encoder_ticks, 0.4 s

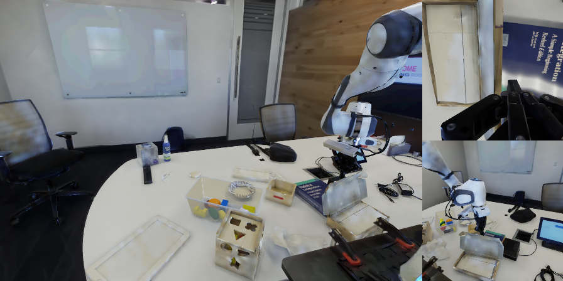R joints 8 30 -31 -129 29 151 34, 473 -232 192, -2 0 -100, 99 15 -2, 0. Camera -148 615 679, 89 -28 -36, -30 -96 2
2142,2387,1690,580,2380,3768,2436,0

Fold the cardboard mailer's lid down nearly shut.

2101,2330,1707,465,2420,3851,2343,0
